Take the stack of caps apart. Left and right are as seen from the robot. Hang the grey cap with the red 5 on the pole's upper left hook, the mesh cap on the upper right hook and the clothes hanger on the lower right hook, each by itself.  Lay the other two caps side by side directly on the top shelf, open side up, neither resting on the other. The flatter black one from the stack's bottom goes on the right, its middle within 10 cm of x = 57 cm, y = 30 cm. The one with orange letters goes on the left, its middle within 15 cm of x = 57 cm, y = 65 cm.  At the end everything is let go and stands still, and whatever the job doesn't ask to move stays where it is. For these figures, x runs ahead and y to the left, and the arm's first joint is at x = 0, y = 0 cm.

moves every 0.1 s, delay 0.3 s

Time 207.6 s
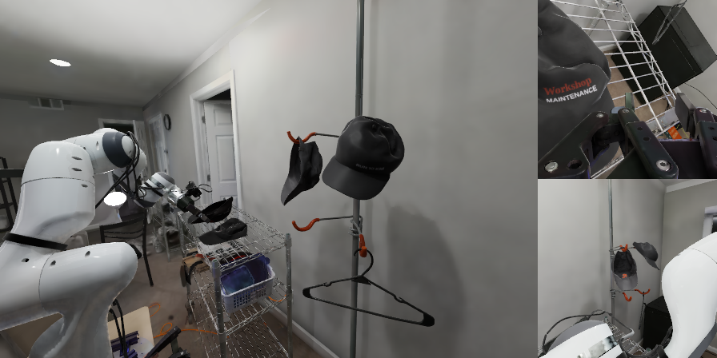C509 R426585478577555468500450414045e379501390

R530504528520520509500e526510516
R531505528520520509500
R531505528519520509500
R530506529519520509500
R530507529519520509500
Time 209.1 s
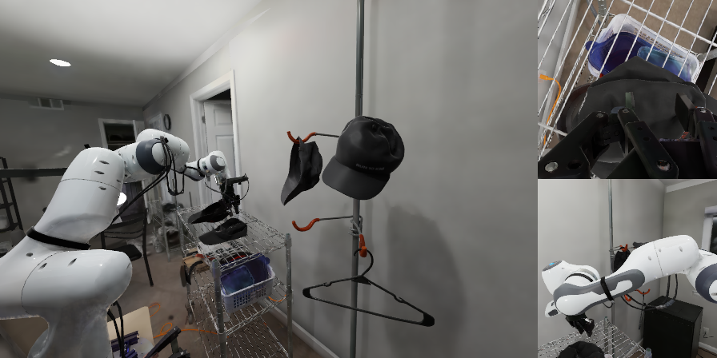C509 R455588500523595480442498419045e403508400

R533520527515522511486
R533520527515523511486
R526515521511517508489
R524515519510516507484
R521514518509515507485
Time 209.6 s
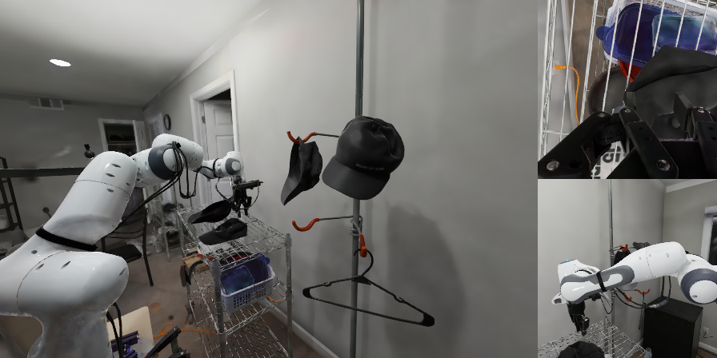C509 R465593507505600494423500436032e412513402

R520513518509514507485
R518511514507511505491
R519510512506510504485
R518509511506509503485
R517508511506509503485
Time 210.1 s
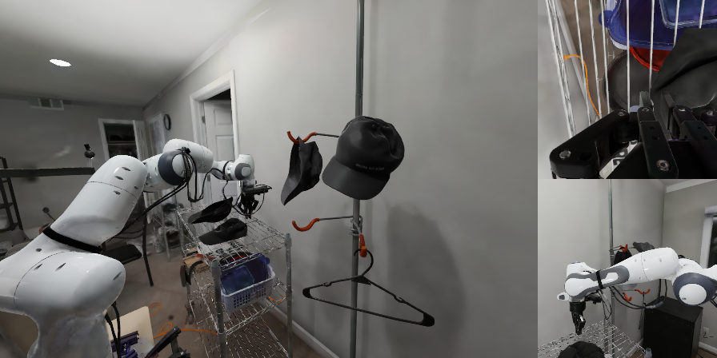C509 R470597512496600504414498449016e418517403

R517508510505509503493
R517508509505509504500
R518508509505509504500e518509499
R518508508505508503500
R516506506504506502500
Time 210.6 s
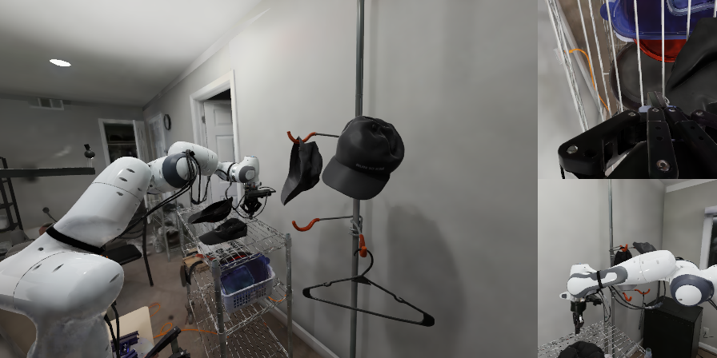C509 R473599514492599509410496457000e421519403

R514505504502504500500
R511503504502503500500
R509503504501503499500
R509503504501503499500
R510504503501503499500
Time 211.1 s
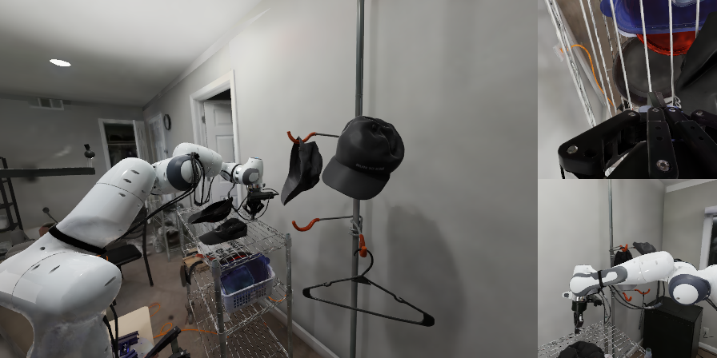C509 R475600515489599512408495460000e424520403

R510504502
R509503501
R506502500
R502500500
hold
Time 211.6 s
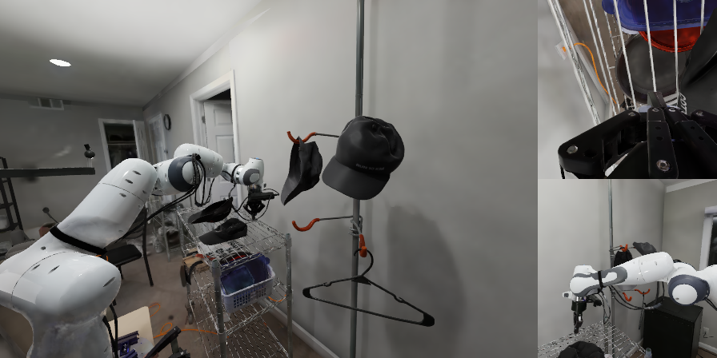C509 R477601516489598514407495462000e424521403

hold
hold
hold
hold
hold
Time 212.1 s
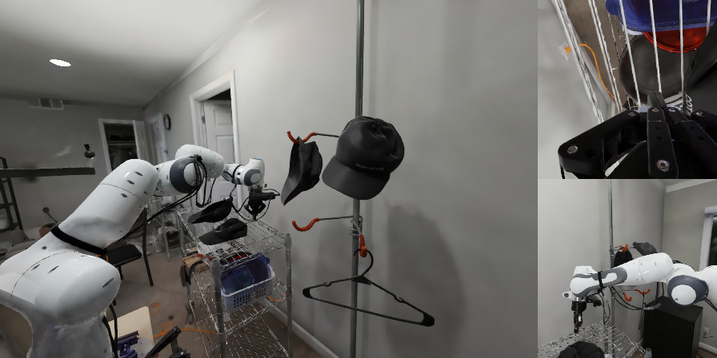C509 R478601517490598514407496463000e425521403

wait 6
R500500498
R501500498
R501500498
R500500498
hold
hold
hold
hold
hold
R493507497
R487516495
R482522493
R478524492
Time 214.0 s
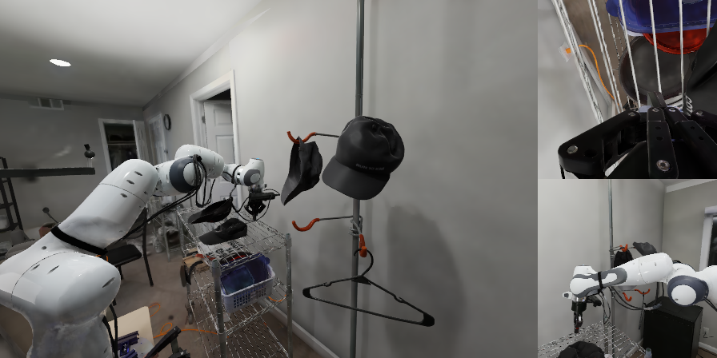C509 R478601516490599513407496463000e425521403

R476517490
R475509489
R475502487
R475497486
R475496486
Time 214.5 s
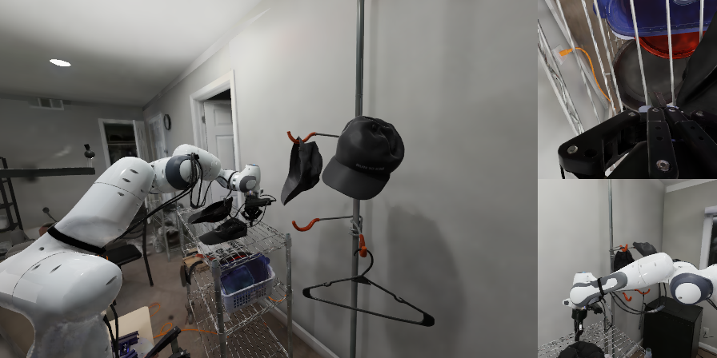C509 R471610514490599513407496462000e421517403

R474496486
R474497485
R473498485
R474498485
R477499487
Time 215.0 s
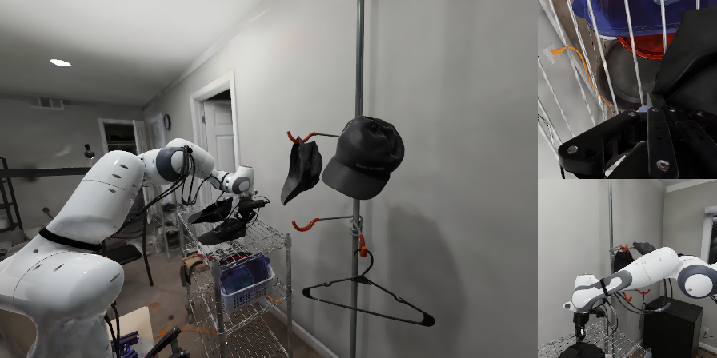C509 R463610511490599513408496462000e417511400

R480499488
R486500491
R488500492
R489500494
R489500494
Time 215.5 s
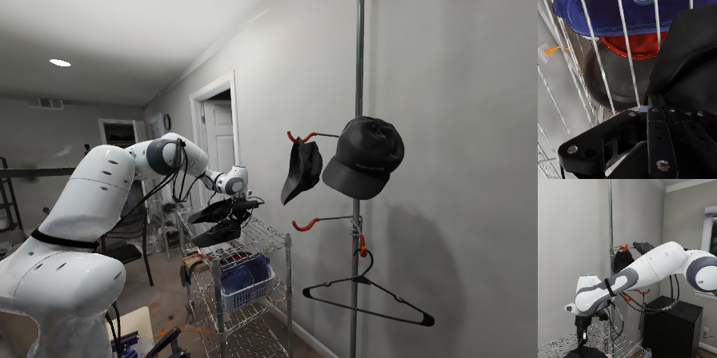C509 R455609507490599514408496462000e413506396

R488500495
R488500495
R491500497
R492500497
R494501498
